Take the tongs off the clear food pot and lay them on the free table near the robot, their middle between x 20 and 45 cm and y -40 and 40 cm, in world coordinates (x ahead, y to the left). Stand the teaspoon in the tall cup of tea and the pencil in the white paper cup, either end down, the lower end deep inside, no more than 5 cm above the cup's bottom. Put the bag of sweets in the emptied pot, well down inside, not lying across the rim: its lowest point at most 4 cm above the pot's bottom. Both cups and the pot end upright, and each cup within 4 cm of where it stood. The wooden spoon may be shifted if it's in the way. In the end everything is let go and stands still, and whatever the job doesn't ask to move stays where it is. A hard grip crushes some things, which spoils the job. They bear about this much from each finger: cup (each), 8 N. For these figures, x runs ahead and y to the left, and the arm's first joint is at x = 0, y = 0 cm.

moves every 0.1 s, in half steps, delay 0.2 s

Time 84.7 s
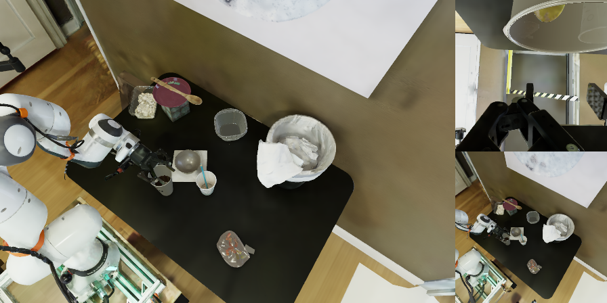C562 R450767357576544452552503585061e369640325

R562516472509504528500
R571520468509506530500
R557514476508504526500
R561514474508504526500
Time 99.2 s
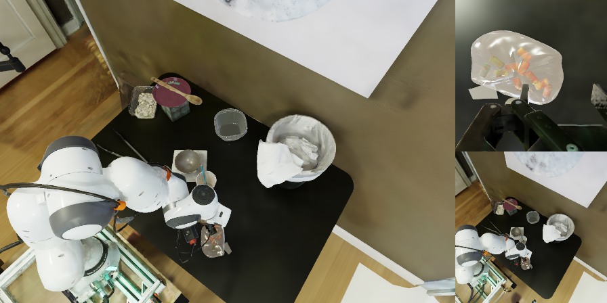C562 R485799320500600499457500590070e425639300

R513522519502440498500
R513522519502440498500
R513522517502440498500
R513522519502440498500
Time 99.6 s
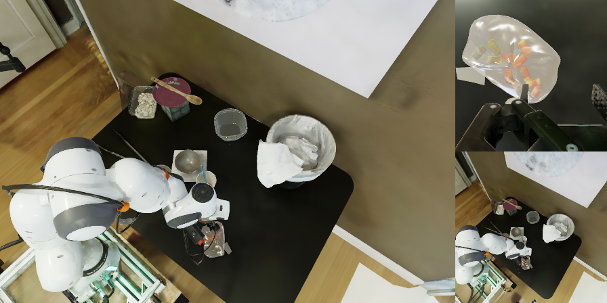C562 R484800321500600499434501575070e426640300

R513522519502440498500
R513524519504440499500
R513524519504440499500
R513524517504440499500
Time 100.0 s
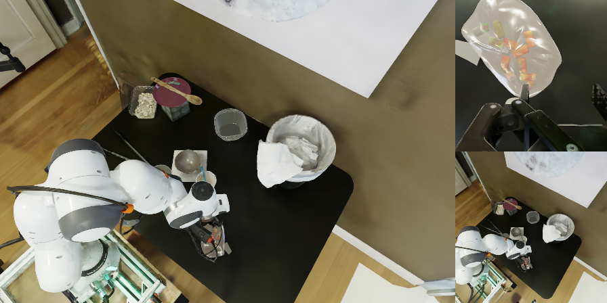C562 R484802323500600498415501553070e428641299

R513524517504440499500
R513524517504440499500
R513524519504440499500
R513524519504442499500
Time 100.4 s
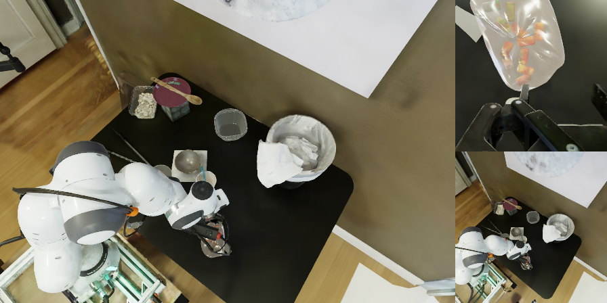C562 R484804324500600498404500527070e430643299

R513526519504442501500
R513528521504442501500
R515530521506444501500
R513526519506458501500
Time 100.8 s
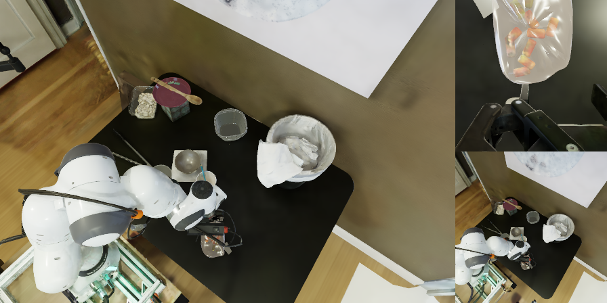C562 R484806324500600497400500499070e433644298

R513526517506468499500
R514526515506476499500
R513528517506478499500
R514528515506480499500
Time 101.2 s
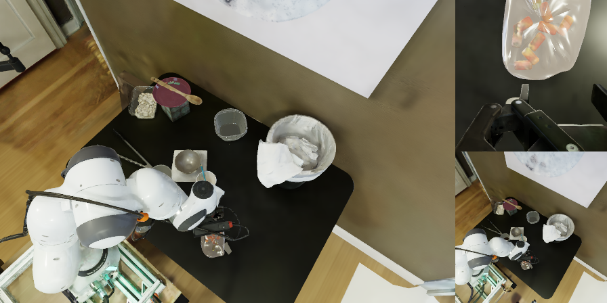C562 R484808325499600497402498480070e435646297

R514522515506486499500
R514518513506490499500
R514514513507494497500
R514510513507494497500
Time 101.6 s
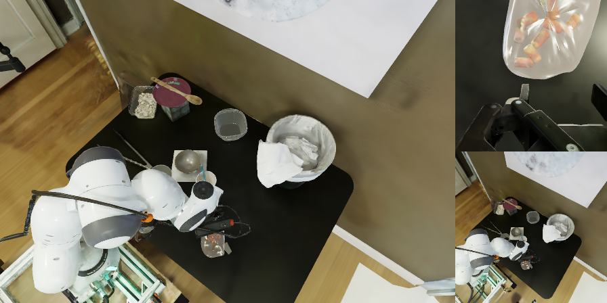C562 R484810326499600497404498473070e437648298

R512510512505494497500
R512510510504496499500
R511510508
R509508506
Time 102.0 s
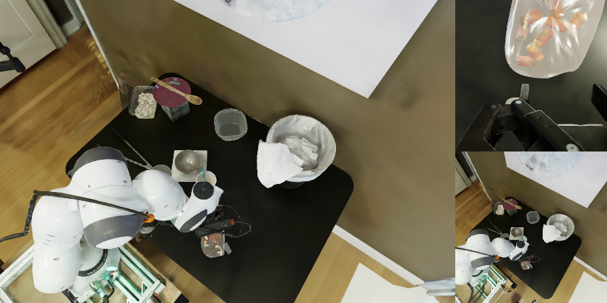C562 R484811326499600498404499472070e438648298

R505504505
R501502504
R497498504
R497496504
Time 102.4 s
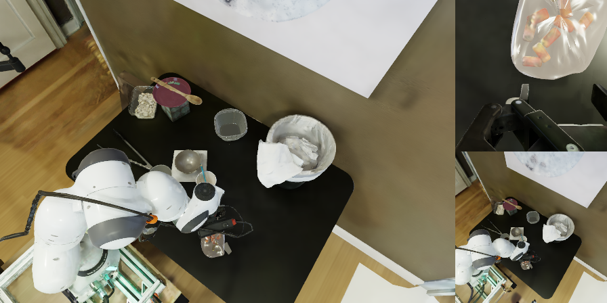C562 R486812327500600499404499470070e439649298

R498496502
R498496500
R498496498
R498496498
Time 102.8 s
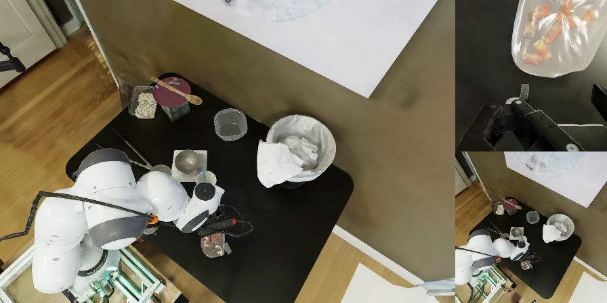C562 R486812327500600499404499470070e440650298

R498496498
R498496500
R498496500
R497516504500496500500
R498536510500494500500
R499548508
R501560508
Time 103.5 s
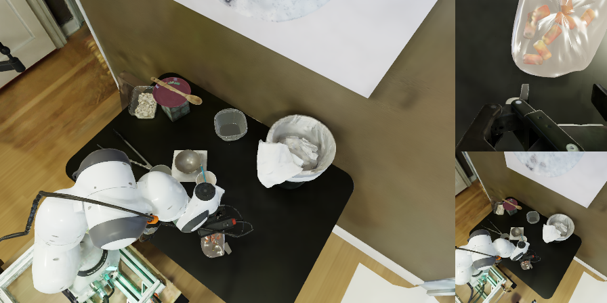C562 R486813327499600499404499471070e440650298

R511554494
R520544481
R528530470
R531520463499500496500
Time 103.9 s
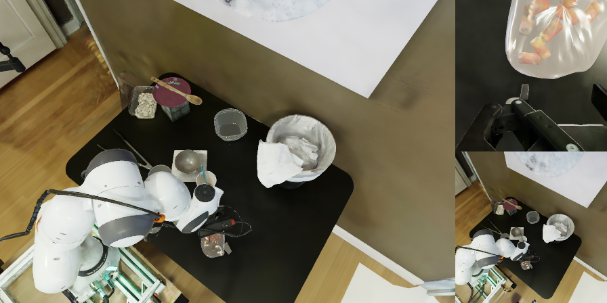C562 R485818328498600500405498470070e443653299

R538514448499508496500
R542512434498516498500
R542512422498522498500
R543514416500526500500
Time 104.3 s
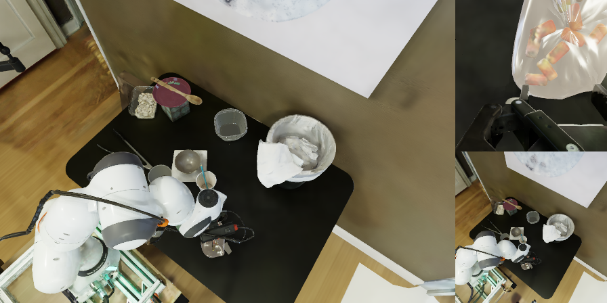C562 R488819323499600499404499473070e445655297

R538514413500528500500
R534516415500530500500
R527516417500530502500
R525516419500530502500
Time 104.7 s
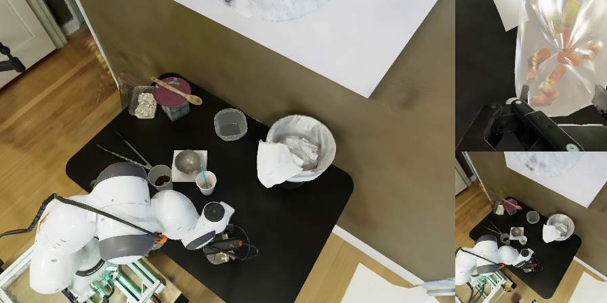C562 R494819311500600500401500486070e446655291

R519516416498530502500
R515516417498528502500
R509516439498522502500
R506516446498520502500
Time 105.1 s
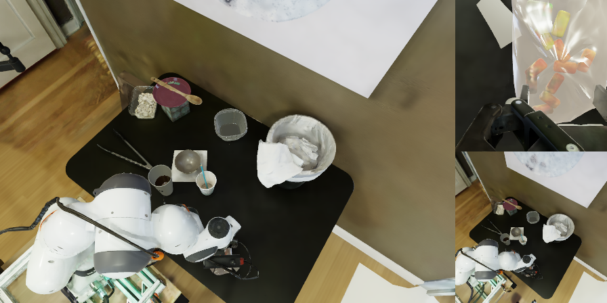C562 R498819298501600500400501501070e447656285

R503516452499518504500
R502516456499518504500
R501516460499516504500
R500516465497514504500
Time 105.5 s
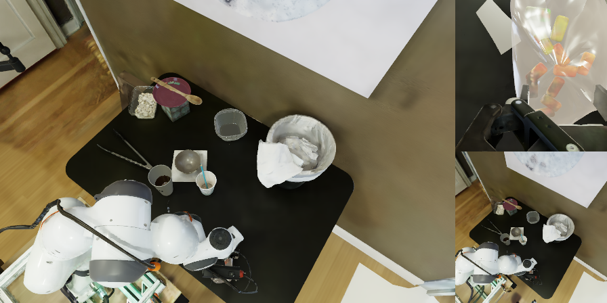C562 R499819290501600500400501510070e447656281

R499516473497510504500
R498516477497510504500
R498516477497510504500
R499516473497510504500
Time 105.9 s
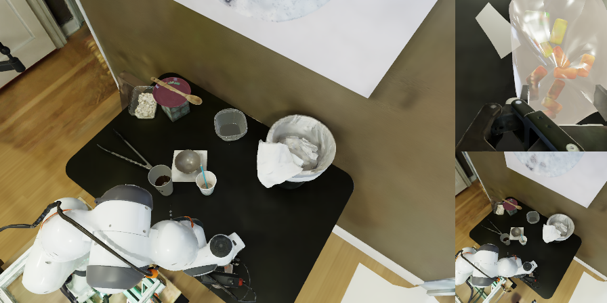C562 R500819286501600500401501515070e447656278

R499516471497512504500
R498516477497510504500
R497516483497508504500
R496516489497506504500
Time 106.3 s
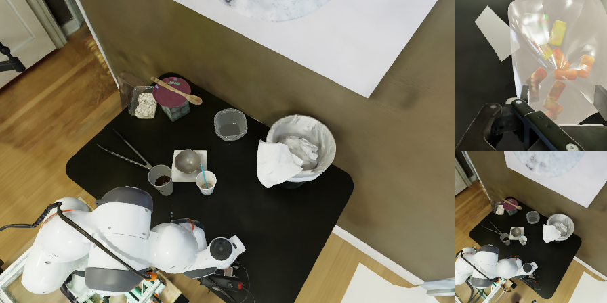C562 R500819283501600500402501518070e447656277

R497516491
R497514493
R497512495
R497510495
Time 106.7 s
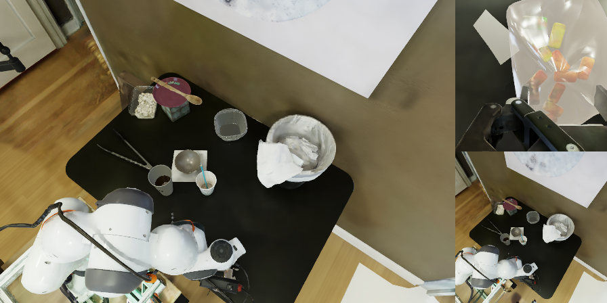C562 R500819282500600500402500520071e447656277

R498510498
R496510497
R498508498
R498508498
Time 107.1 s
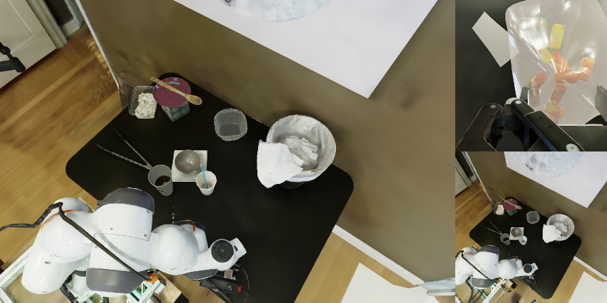C562 R500820282500600499402500522071e447656277

R498508498
R498508498
R498508498
R498508498
R498508498
R498488498500500500491
R498466498500502500491
R504460503500514500492
R506462509500526500500
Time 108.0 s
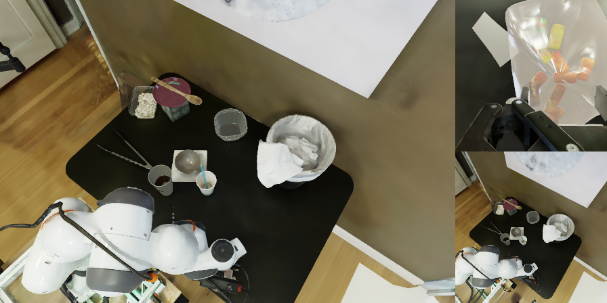C562 R500819281500600499402500522066e447656277

R513468519502538500500
R519470528502546498500
R525472533502550498500
R524474535500552498500
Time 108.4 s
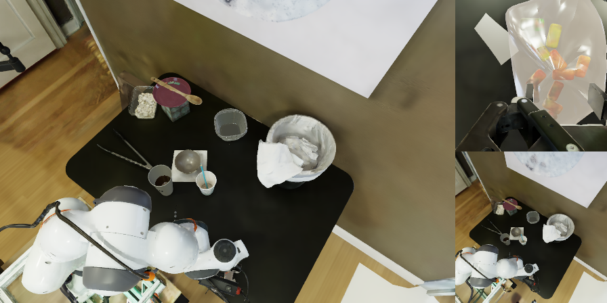C562 R501817281499600499406499535062e446655278

R525476533500552498500
R525478529500552498500
R526482527500554498500
R526484525500554500500
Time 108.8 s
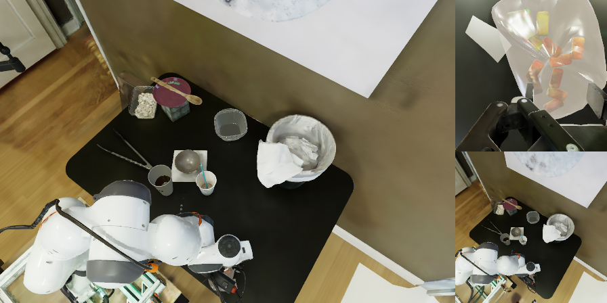C562 R504816285499600500417499555062e446655281

R528486523498554500500
R528488525498554500500
R528494525500550498500
R526498525500548498500
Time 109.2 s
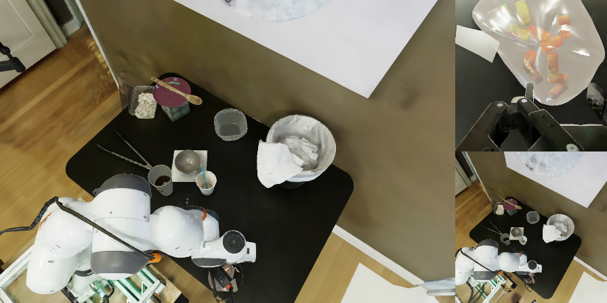C562 R508815288498600500438499578062e446655285

R519512518500536498500
R514526511500526500500
R508532503500514500500
R505534497500508498500
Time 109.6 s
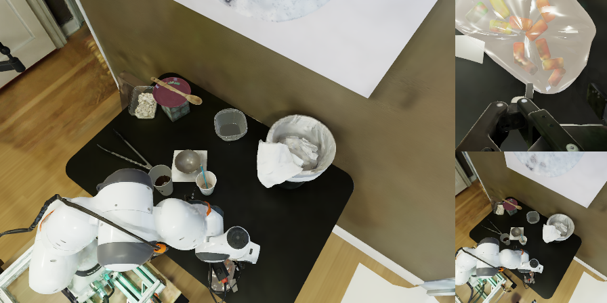C562 R511816291499600500457500590062e448657289

R501522486
R494510479
R487502469
R479500458501504496500
